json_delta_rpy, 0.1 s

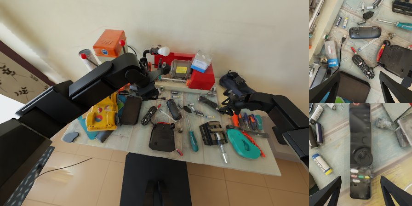R 497 -402 51, 26 33 -91, 79 -61 1, 63. L 477 27 234, 12 -40 -91, -96 -29 0, 66. Base. Camera 216 25 594, 49 -1 -87, 0 -100 1

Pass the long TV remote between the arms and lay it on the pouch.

{"right": {"position": {"x": 0.2, "y": -1.1, "z": -2.6}, "rotation": {"roll": -0.2, "pitch": -0.2, "yaw": 0.1}, "grip": 0.64}}
